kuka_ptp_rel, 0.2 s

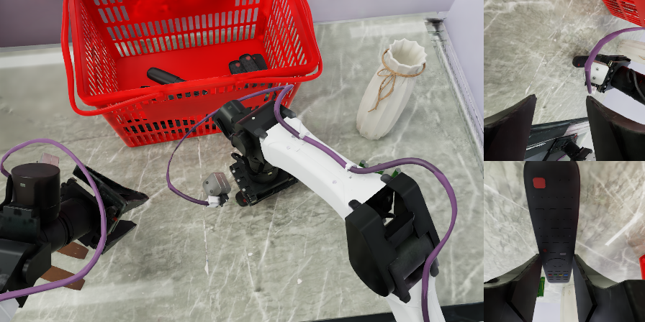R joints 38 132 111 -69 3 -79, 376 -74 52, 3 -5 -100, 90 44 1, 35. L joints -10 62 45 -31 14 -65, 272 182 170, 61 -35 -71, 51 -51 69, 60. Camera 14 0 870, 44 0 -90, -1 -100 0

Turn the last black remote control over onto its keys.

R: PTP_REL {A1 -0.43, A2 -3.97, A3 -2.85, A4 3.46, A5 -4.11, A6 8.79}
R: GRIP(0.0)
L: PTP_REL {A1 5.90, A2 -0.70, A3 -6.88, A4 12.02, A5 14.68, A6 -1.74}
L: GRIP(60.1)
